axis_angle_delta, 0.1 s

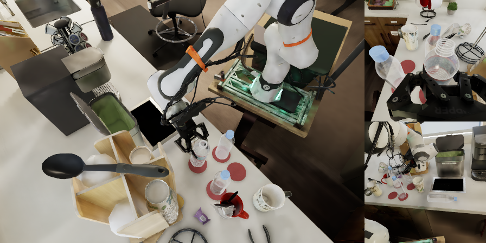R 579 -83 184, 25 81 -53, 95 -30 0, 60. Camera 878 29 923, -43 -29 -85, -56 83 0

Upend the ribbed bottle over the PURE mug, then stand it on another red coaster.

position: -1.0 -0.6 -2.6; rotation: 0.97 -0.20 0.11 4.3; gripper: 2.1
